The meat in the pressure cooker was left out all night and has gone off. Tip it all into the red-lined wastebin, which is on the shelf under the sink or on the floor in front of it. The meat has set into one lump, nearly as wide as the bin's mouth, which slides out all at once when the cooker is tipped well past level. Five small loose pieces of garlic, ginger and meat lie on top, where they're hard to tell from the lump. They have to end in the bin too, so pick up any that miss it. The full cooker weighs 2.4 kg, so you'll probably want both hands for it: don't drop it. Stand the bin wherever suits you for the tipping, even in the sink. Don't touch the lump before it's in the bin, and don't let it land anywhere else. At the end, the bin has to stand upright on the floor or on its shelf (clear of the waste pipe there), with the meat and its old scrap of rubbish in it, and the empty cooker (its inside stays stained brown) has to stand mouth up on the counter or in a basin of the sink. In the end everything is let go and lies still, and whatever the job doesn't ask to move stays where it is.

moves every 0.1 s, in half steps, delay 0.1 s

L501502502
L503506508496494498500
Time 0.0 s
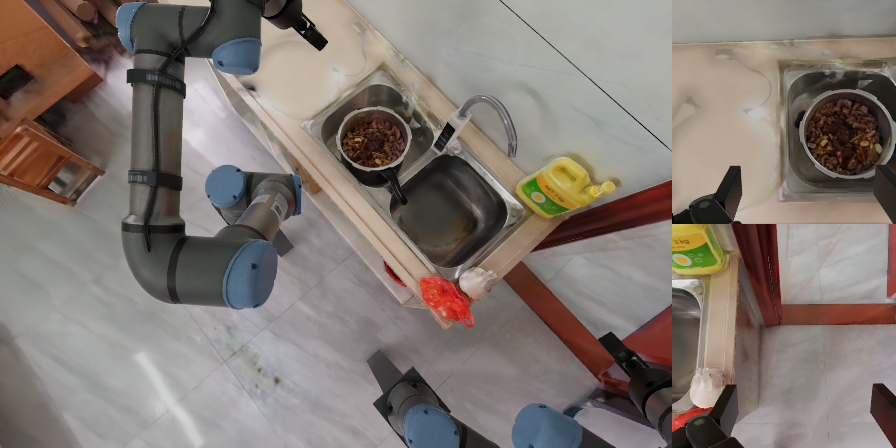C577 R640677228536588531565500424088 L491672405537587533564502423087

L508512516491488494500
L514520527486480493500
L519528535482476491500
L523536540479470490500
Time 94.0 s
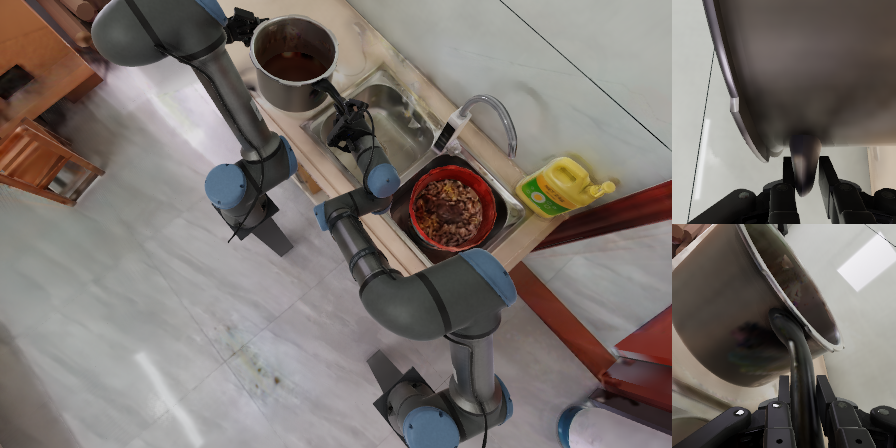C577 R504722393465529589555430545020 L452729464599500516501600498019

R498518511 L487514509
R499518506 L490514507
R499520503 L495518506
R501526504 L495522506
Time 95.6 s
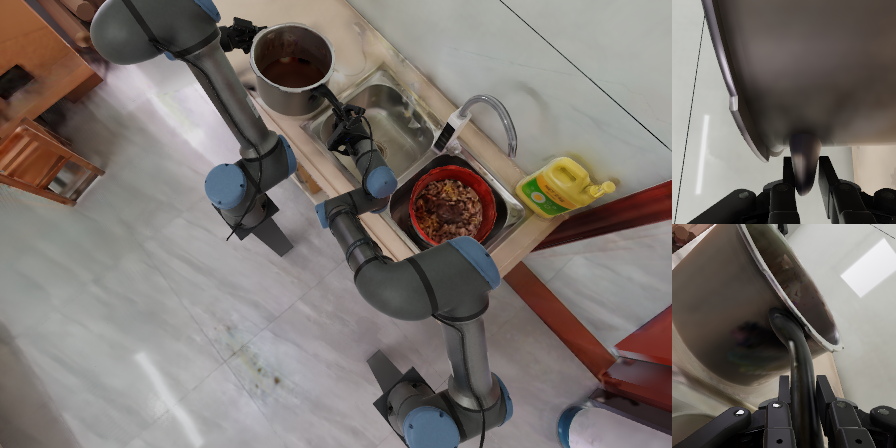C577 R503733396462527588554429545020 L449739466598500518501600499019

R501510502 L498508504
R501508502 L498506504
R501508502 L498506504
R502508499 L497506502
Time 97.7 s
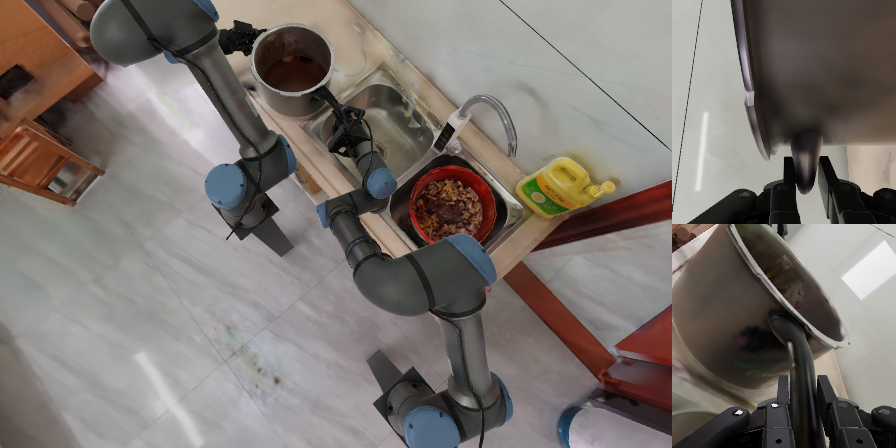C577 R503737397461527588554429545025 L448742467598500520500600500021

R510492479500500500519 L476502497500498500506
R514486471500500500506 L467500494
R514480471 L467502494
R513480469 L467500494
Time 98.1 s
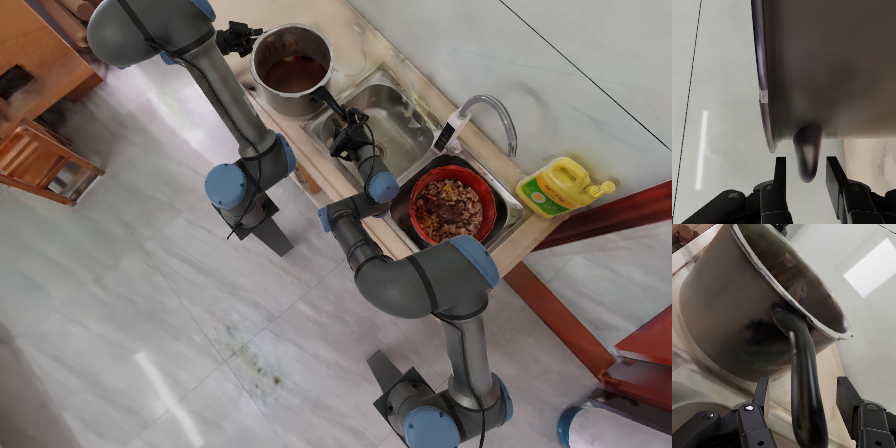C577 R504737393461528588554429546048 L444742466598500521500600500029

R511480470 L467500494
R511480470 L467500494
R510482476 L472500495
R517448462 L456470492
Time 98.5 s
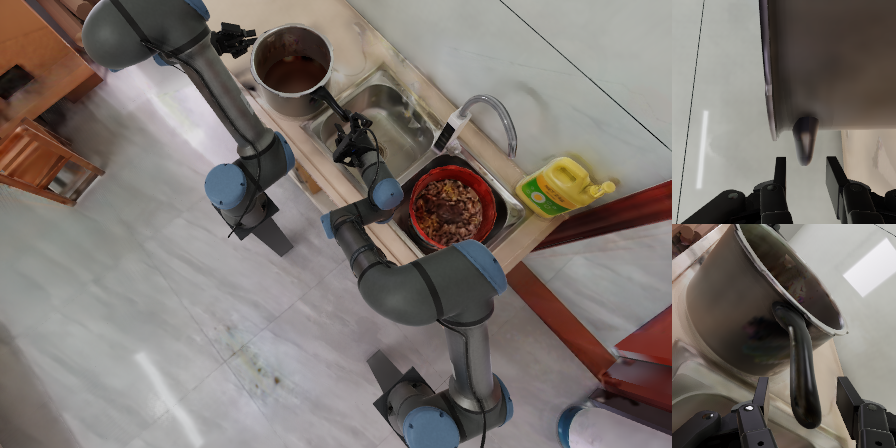C577 R507735388462528588554429546048 L438742465598500521500600500029

R523412448 L442438489
R527380436 L428408486
R526378442 L435404486
R516418463 L458436492
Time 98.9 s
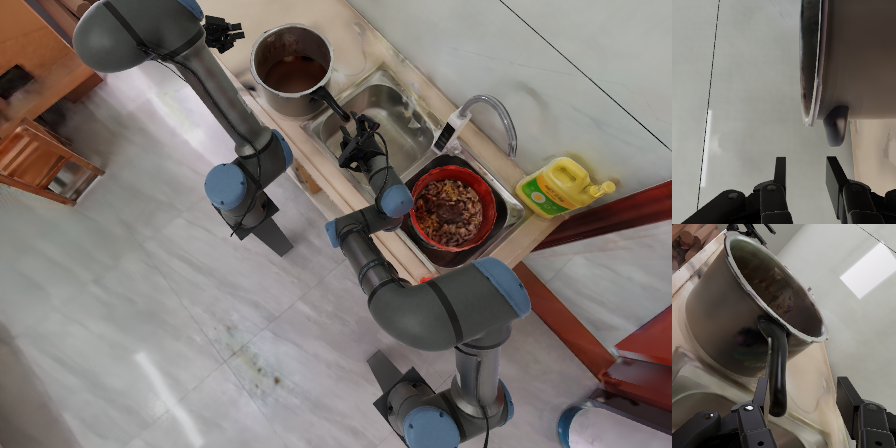C577 R511722379462528588554429546048 L428731463598500521500600500029

R508460483 L482472498
R500494500
R500496500
R500496500
R500496500
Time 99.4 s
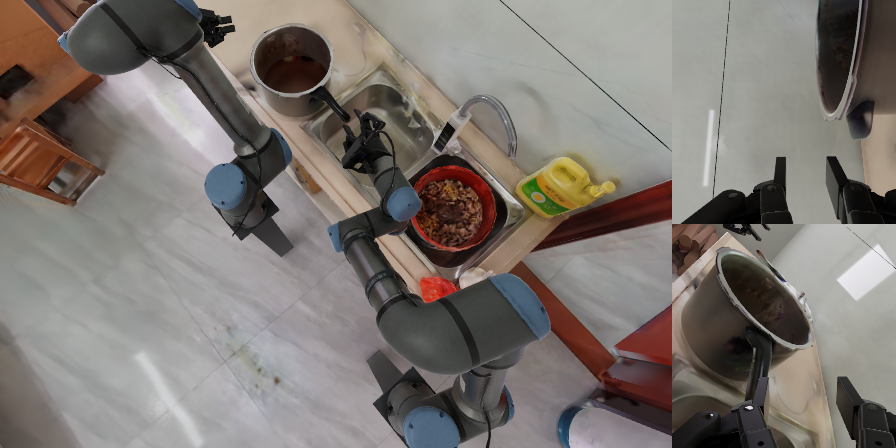C577 R512714376461527588554429545048 L425726462598500521500600500029

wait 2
R500500500498502501500
R503506501494504502500
R507514503488506503500
R510524500481508504500
R517532500475512505500
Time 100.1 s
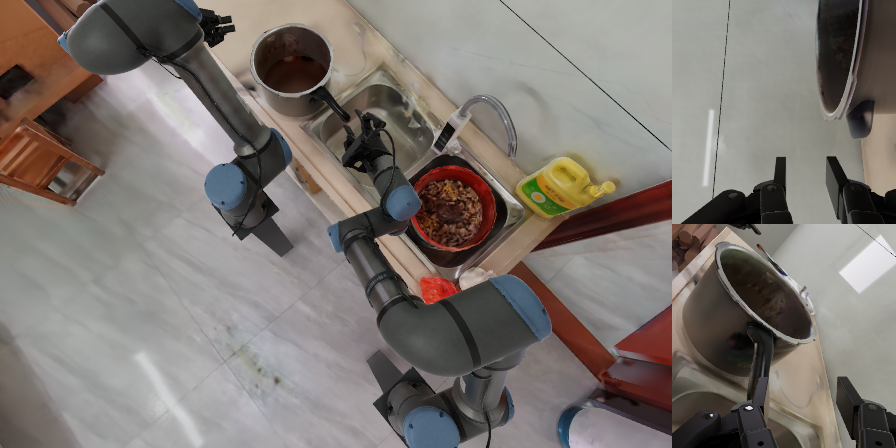C577 R513716376463531588556432547048 L425726462598500521500600500029

R523538499469516504500
R527546494465520505500
R534552486460522505500
R539556479457526505500
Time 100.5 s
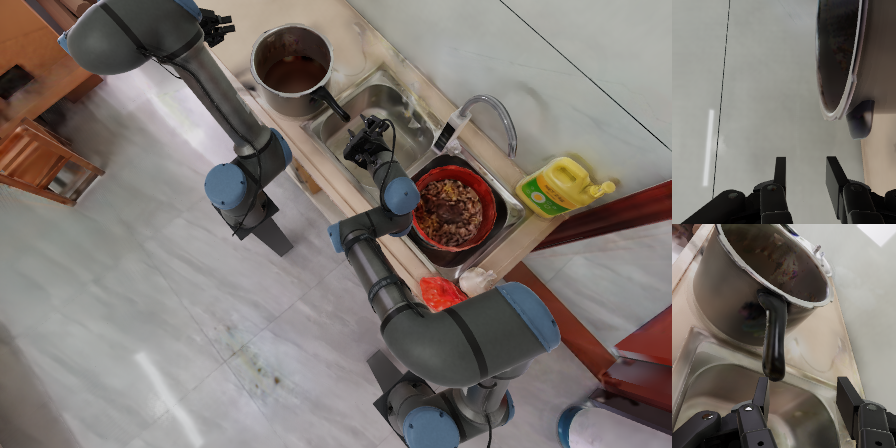C577 R517723375471547583563444554048 L425726462598500521500600500029

R542558469456528503500
R551556461454532500500
R553554450456534499500
R559552441456536496500
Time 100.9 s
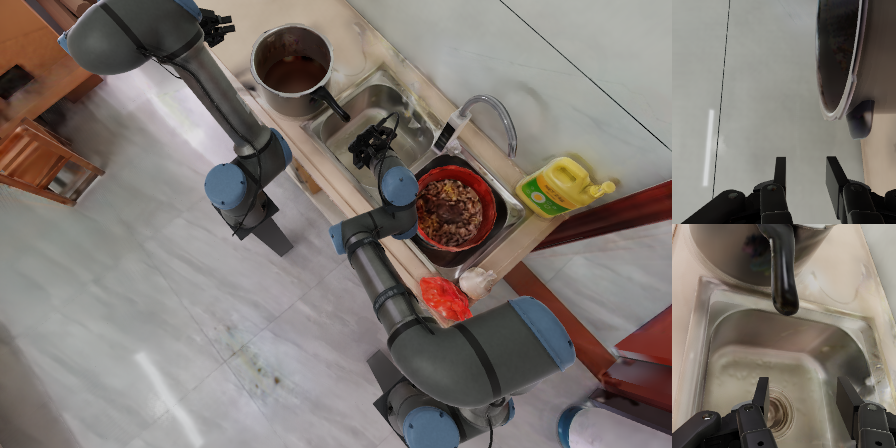C577 R525734370484568571574460555048 L425726462598500521500600500029

R565548432458538495500
R566542423458538492500
R569536417461540488500
R573528412464538486500
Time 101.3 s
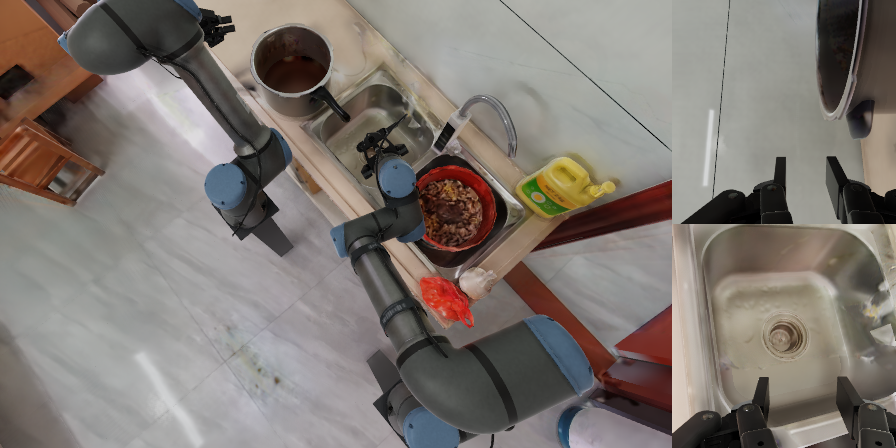C577 R537742357502585552584470545048 L425726462598500521500600500029

R571520408465538485500
R571512408470534484500
R567506411473534482500
R564498416476530482500
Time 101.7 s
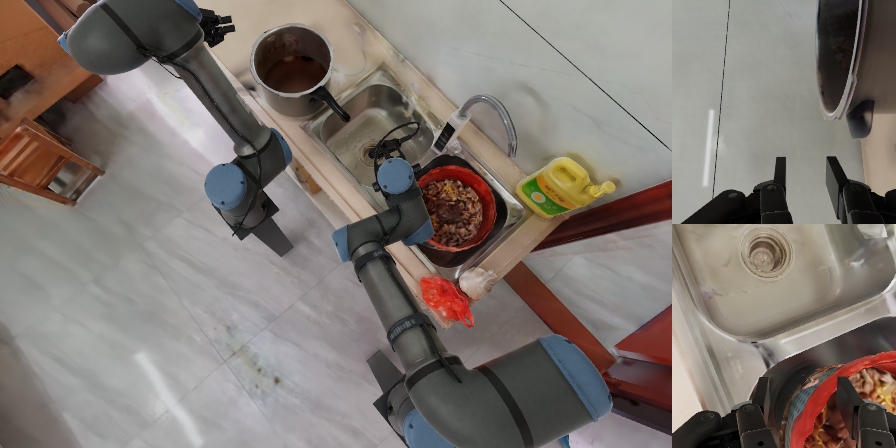C577 R550746341521593530590470531048 L425726462598500521500600500029

R559494419479526483500
R553492428482522484500
R545490438487518485500
R536492449489516488500
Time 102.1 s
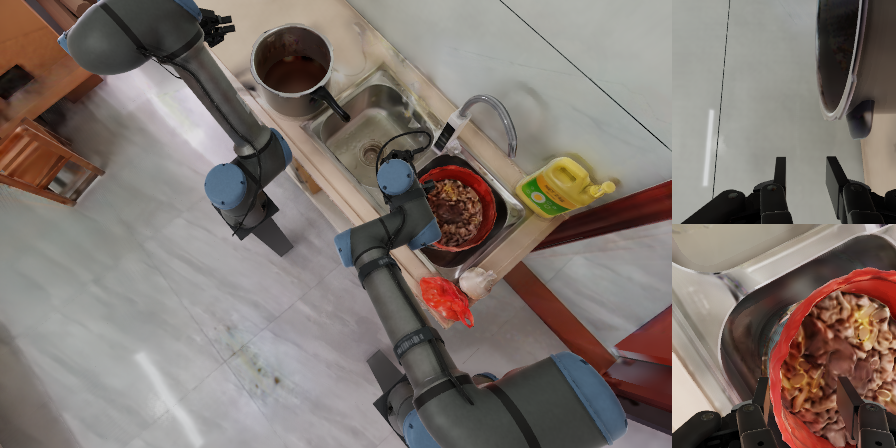C577 R560745327534593514591463521048 L425726462598500521500600500029

R526490463492510491500
R516494477494506495500
R508496490
hold
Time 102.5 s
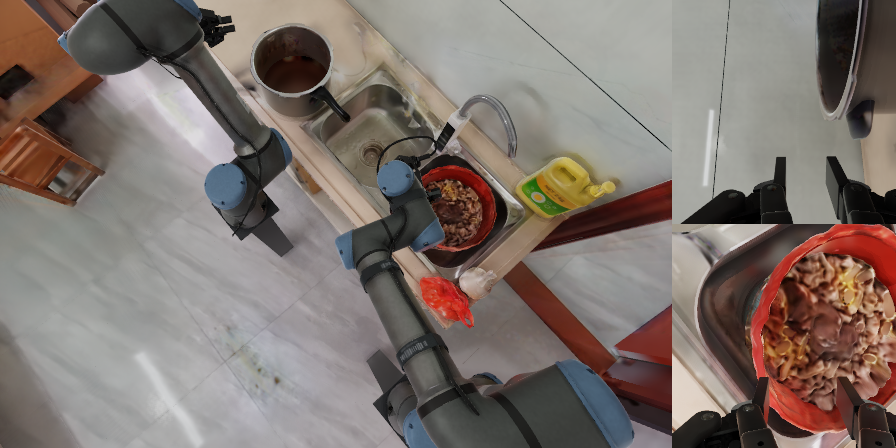C577 R565744321540592507590460517048 L425726462598500521500600500029

hold
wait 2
R499522503499502503500
R500578507496502515500
R502644511493502529500
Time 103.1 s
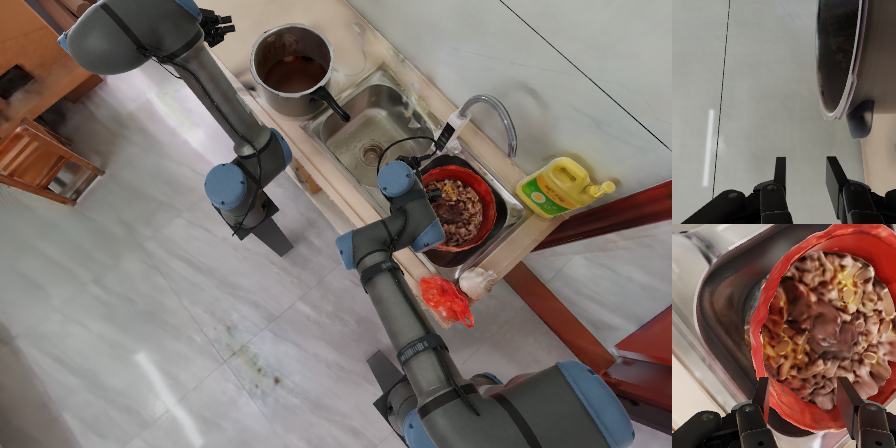C577 R565745321539592507590461517048 L425726462598500521500600500029

R506682505491500537500
R506672501493498536500
R506622498496498527500
R503560498499498513500
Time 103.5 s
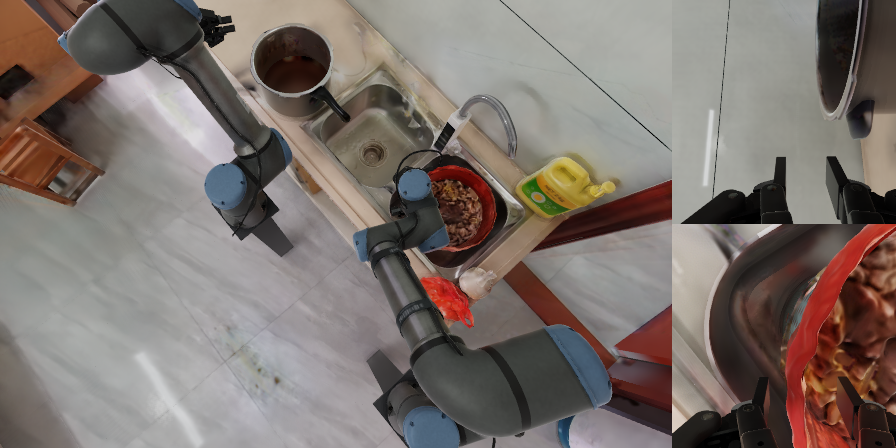C577 R565773322519598503597481518048 L425726462598500521500600500029

R502516499
hold
hold
hold
R498502501500500500460
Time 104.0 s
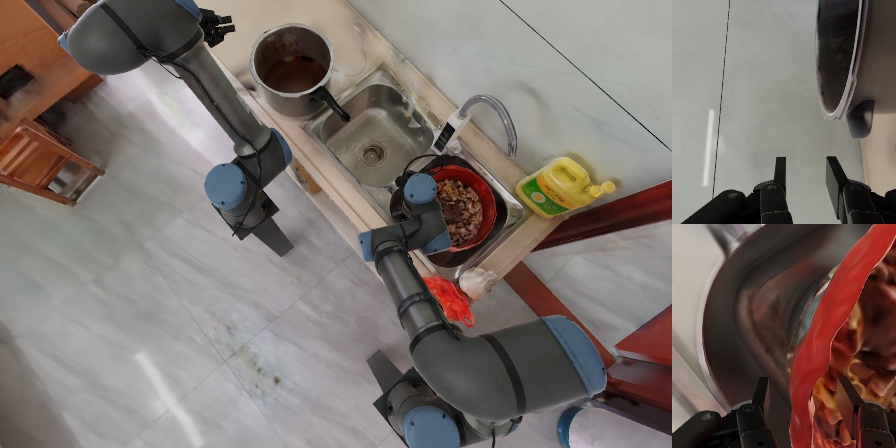C577 R566778322516599503597484518048 L425726462598500521500600500029

R498502501500500500460
R498502501500500500460
R500500500500500500470
R500500500500500500487
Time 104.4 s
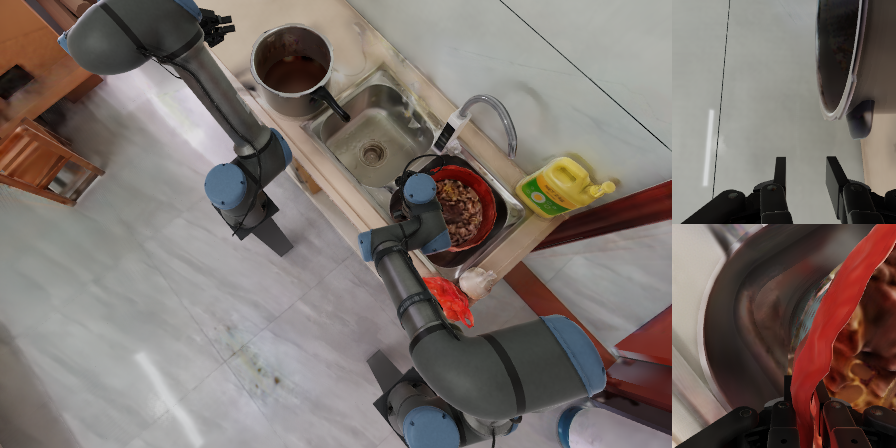C577 R566778322516599503597484518010 L425726462598500521500600500029

R500500500500500500493
R500500500500500500495
R500500500500500500495
R500500500500500500495
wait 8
R509462499497500517495
R519424499494500533495
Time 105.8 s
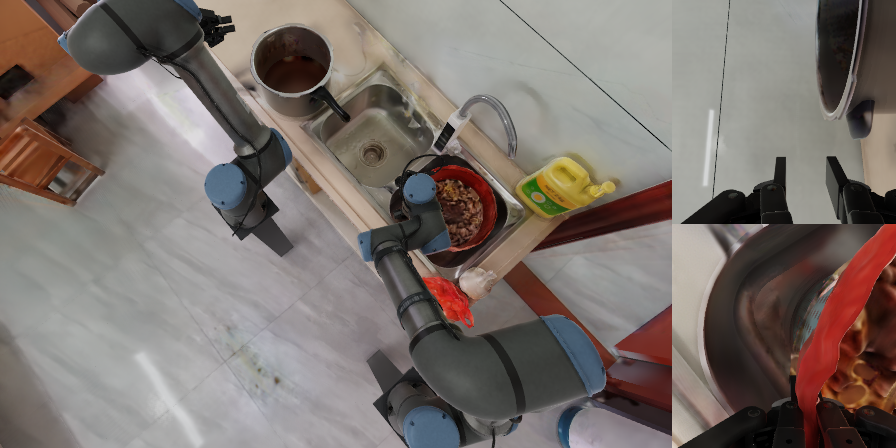C577 R566778322515599503597485518006 L425726462598500521500600500029

R530386499491502547495
R533380502493500546495
R524370503496500529495
R512364504499500513494
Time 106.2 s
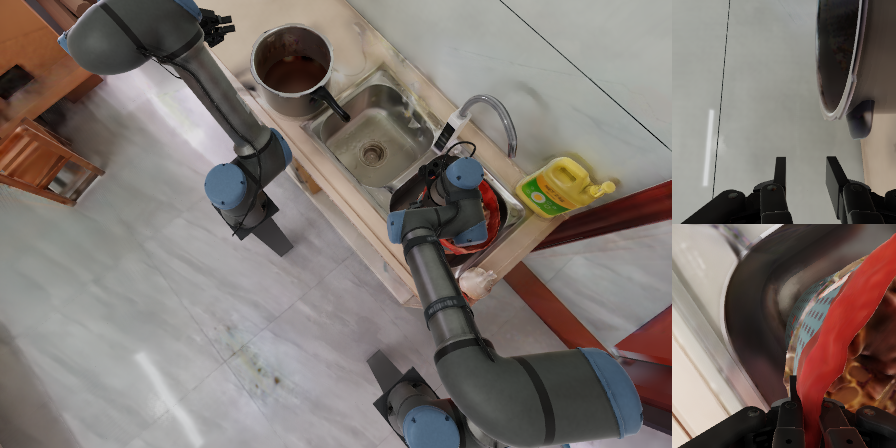C577 R570761321489599497598511518006 L425726462598500521500600500029

R499358503
R497360499
R485364488
R471366479
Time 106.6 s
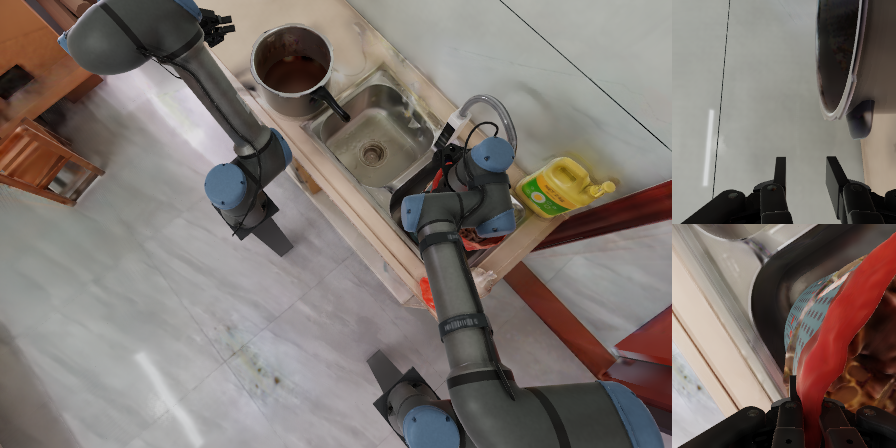C577 R571737321486599496597514518006 L425726462598500521500600500029

R454376461
R444382453
R432398442
R425404440
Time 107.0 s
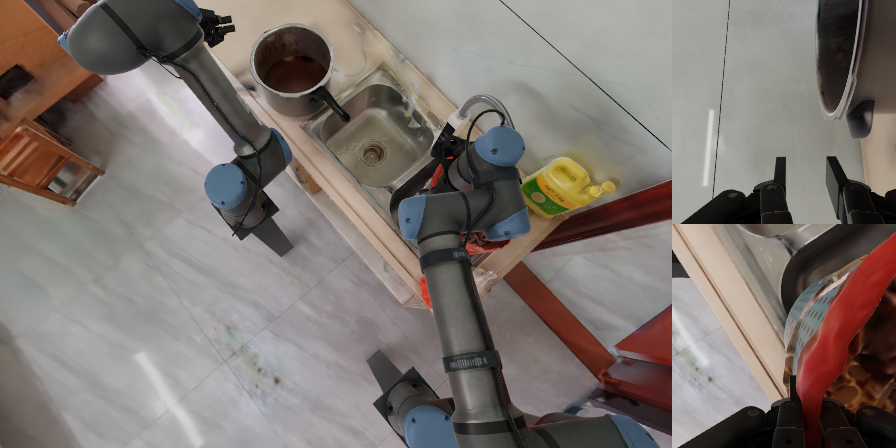C577 R563716314486599496597514518006 L425726462598500521500600500029

R421410433
R419412431
R448442456
R478472481
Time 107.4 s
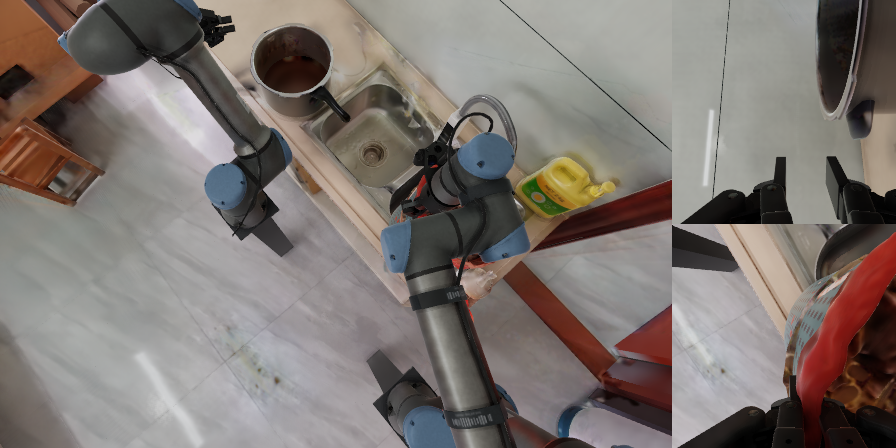C577 R549701303486599496597514518006 L425726462598500521500600500029

R503496501
R503496501
R503496501
R501496502
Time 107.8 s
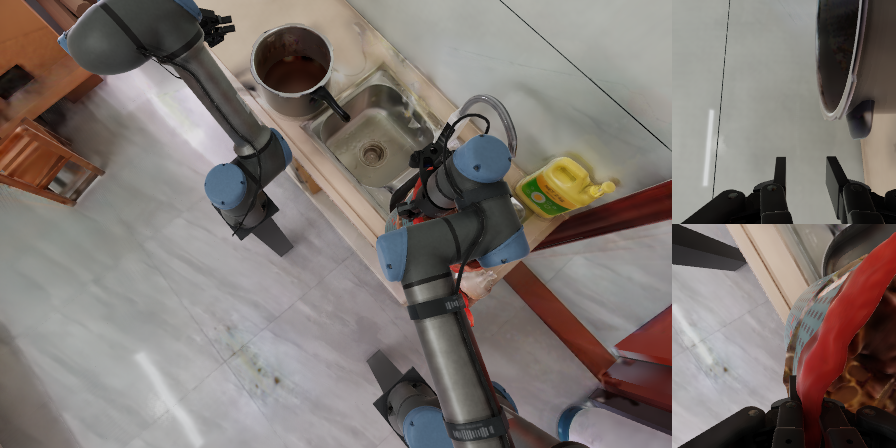C577 R547699301486599496597514518006 L425726462598500521500600500029

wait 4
R493500497
R472502490
R439504481502502499494
R405508468501504497494
R381510453501506497494
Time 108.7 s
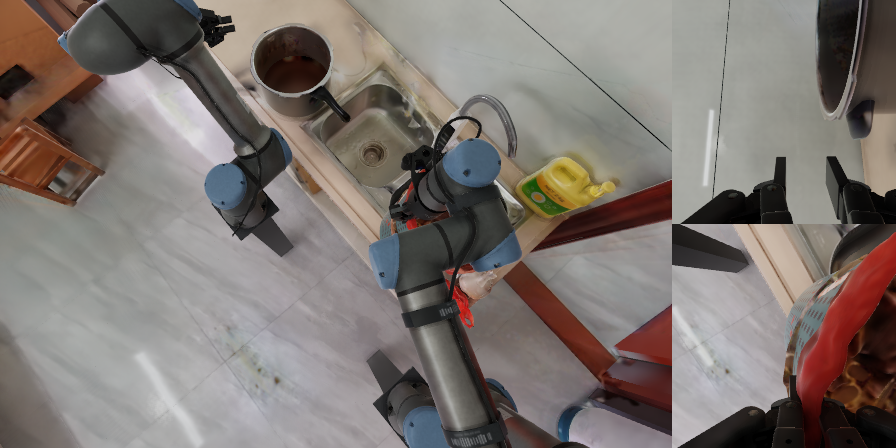C577 R541699300487599498598513517006 L425726462598500521500600500029

R362514436499506498494
R348516419499506498494
R345516404499508498494
R344518388501508497494
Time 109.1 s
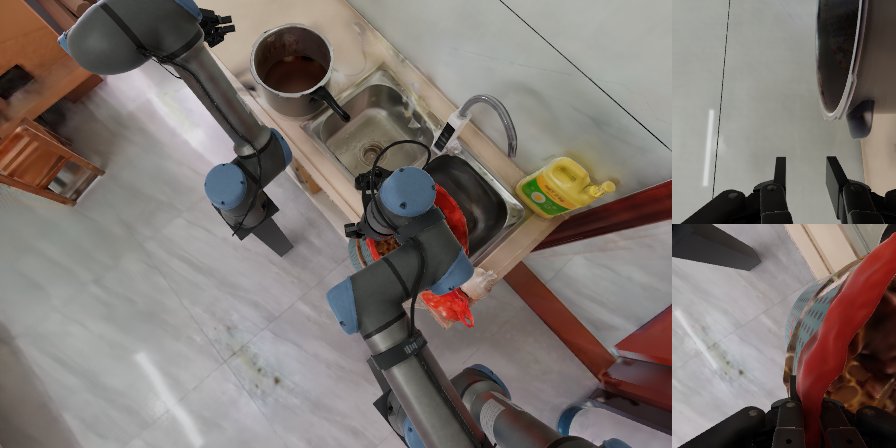C577 R516701288488599498598512513006 L425726462598500521500600500029

R354520377502510499494
R363522366500508500494
R378522360500510500494
R393524360498508501494
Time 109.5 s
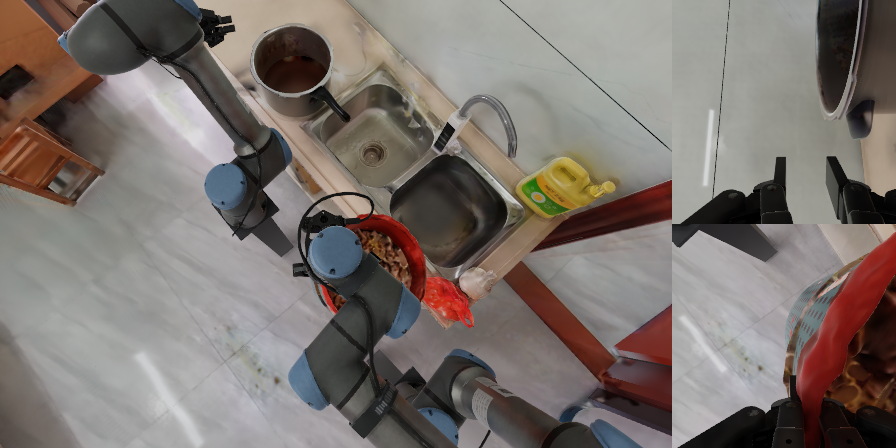C577 R490704266488599499599512508006 L425726462598500521500600500029

R411524365500508500494
R429522374499506503494
R444520386499506503494
R458518406499506503494
